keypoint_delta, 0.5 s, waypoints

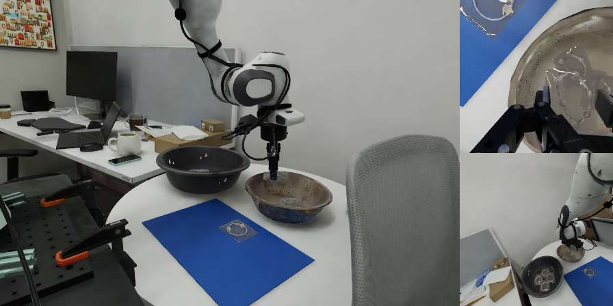R 147 304 773, 10 99 5, 16 -6 99, 52. Camera 447, 2 30 95, 100 -5 0

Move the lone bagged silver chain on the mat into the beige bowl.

R526602526521496549488500473
